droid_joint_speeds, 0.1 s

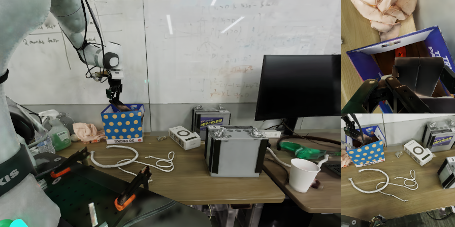R joints 49 52 -20 -79 39 138 87, 638 457 292, 9 28 -96, 97 20 15, 63. Camera -10 -283 492, 85 43 -31, 44 -90 -1

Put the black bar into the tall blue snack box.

[-0.07, 0.28, 0.08, 0.19, 0.05, 0.12, 0.05, 0.73]
